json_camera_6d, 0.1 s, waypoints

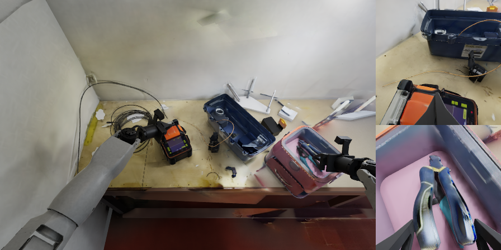R 566 139 781, -5 -7 100, 100 5 6, 65. L -82 5 860, 71 -22 66, 62 63 -46, 0. Base. Head 0 54. Camera 913, -1 -59 -81
{"right": {"position": [0.566, 0.139, 0.781], "rotation": [0.056, -0.996, -0.067, 0.997, 0.052, 0.058], "gripper": 0.065}, "left": {"position": [-0.082, 0.005, 0.860], "rotation": [0.316, -0.747, -0.585, 0.624, 0.628, -0.465], "gripper": 0.000}, "base": [0.000, 0.000, 0.000], "head": [0.000, 0.946]}

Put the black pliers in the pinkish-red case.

{"right": {"position": [0.567, 0.135, 0.779], "rotation": [0.056, -0.996, -0.075, 0.997, 0.052, 0.058], "gripper": 0.076}, "left": {"position": [-0.083, 0.005, 0.860], "rotation": [0.308, -0.754, -0.580, 0.627, 0.620, -0.472], "gripper": 0.000}, "base": [0.000, 0.000, 0.001], "head": [0.000, 0.946]}
